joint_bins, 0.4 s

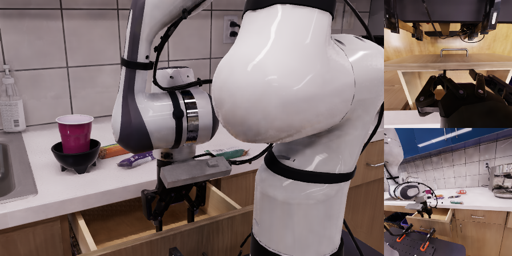R joints 11 13 -2 -166 18 179 -11, 325 25 131, -1 0 -100, -2 100 0, 71. Camera -309 310 568, 85 -44 -29, -46 -89 0

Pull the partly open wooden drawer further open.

125 128 132 125 129 130 127 211
